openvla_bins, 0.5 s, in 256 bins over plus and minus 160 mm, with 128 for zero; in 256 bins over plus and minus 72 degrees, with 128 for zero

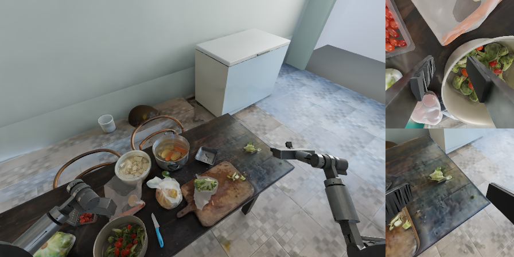R 501 120 1043, -1 -4 100, 100 0 1, 96. L -431 427 899, 2 70 71, 99 6 -9, 40. Base. Camera 1090, 0 -71 -71

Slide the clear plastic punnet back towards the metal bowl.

128 128 128 128 128 128 255 52 118 179 128 111 112 108 128 128 128
